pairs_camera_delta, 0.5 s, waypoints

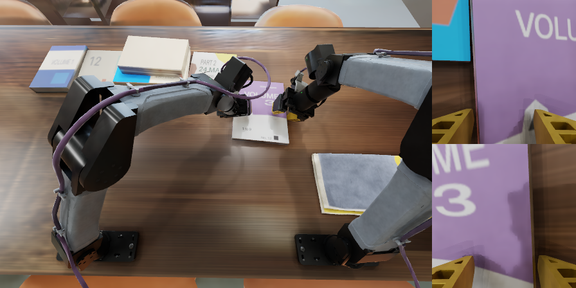R 227 -104 622, -33 27 91, 92 32 23, 46. L 77 -119 624, 39 -2 92, 92 -3 -39, 45. Camera 554, 0 -41 -91

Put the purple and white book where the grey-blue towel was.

R: position x=-18 y=-18 z=-25 rotation rx=+3.0 ry=-5.6 rz=-0.4 grip=-1 | L: position x=+18 y=-9 z=-31 rotation rx=+0.7 ry=+3.3 rz=+0.6 grip=+1
